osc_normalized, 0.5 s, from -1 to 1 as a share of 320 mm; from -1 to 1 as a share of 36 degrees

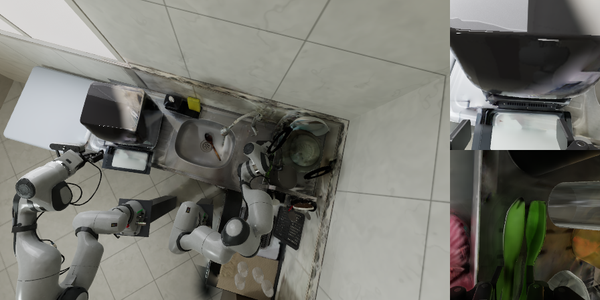R 399 -724 204, -5 -59 -81, -8 -80 59, 27. L 355 258 553, 51 0 -86, -4 -100 -2, 89. Camera 252 -401 1514, 15 1 -99, 6 -100 0

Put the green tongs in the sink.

[0.003, -0.001, -0.001, -0.001, -0.002, -0.003, 0.40, 0.000, 0.000, 0.000, 0.000, 0.000, 0.000, -0.99]
